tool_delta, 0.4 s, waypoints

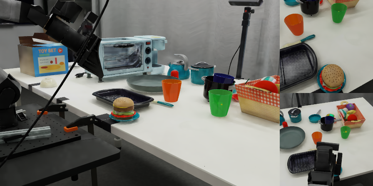R -131 175 907, 79 57 20, 25 -1 -97, 73. Camera 328, 0 26 97, 100 0 0

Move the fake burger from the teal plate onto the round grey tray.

R483512506496499504500
